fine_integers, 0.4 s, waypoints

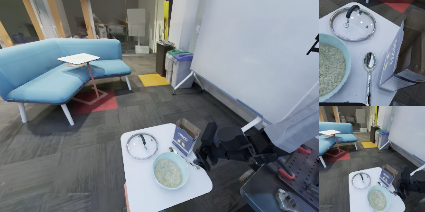R 366 289 90, 72 24 -65, 41 -90 14, 72. Camera 223 640 567, 66 -48 -58, -53 -84 9
36636,28881,9036,-27172,-6844,-12900,7218

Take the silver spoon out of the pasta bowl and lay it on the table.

36074,28528,9209,-27264,-6859,-12826,7234
